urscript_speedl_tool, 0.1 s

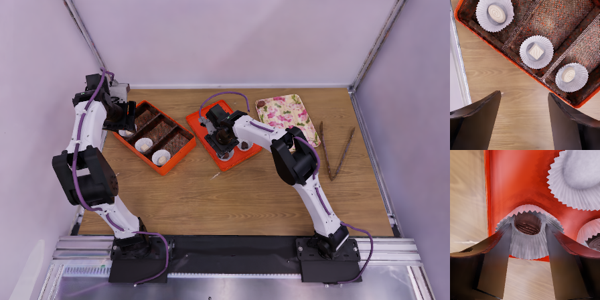R -21 923 565, -24 94 26, 74 0 67, 43. L -374 771 576, 3 88 47, 100 0 -6, 60. Camera 952, -2 85 53, 100 2 0

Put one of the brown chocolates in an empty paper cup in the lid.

speedl(in_tool([0.030, -0.001, -0.113, 0.00, 0.00, 0.00]), a=5) # right
rq_move(128) # right
speedl(in_tool([0.000, 0.000, 0.000, 0.00, 0.00, 0.00]), a=5) # left
rq_move(78) # left
